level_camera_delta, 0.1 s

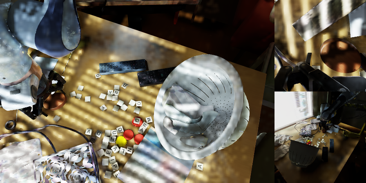R -282 537 225, 0 100 0, 49 0 87, 84. Camera 554, -1 89 45, 100 1 0

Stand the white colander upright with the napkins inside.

R503441502500500500499
